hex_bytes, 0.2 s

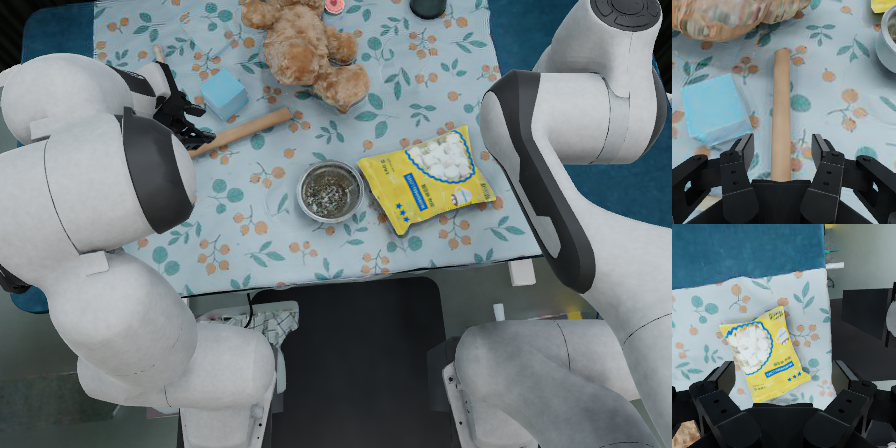R 276 813 383, -2 100 2, -1 2 -100, 85. L -275 1022 522, 52 83 22, 40 0 -92, 52. Camera 1126, -1 96 29, 100 1 0

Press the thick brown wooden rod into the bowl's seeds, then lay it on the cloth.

8008008008008008000037DE7F8843800800800628
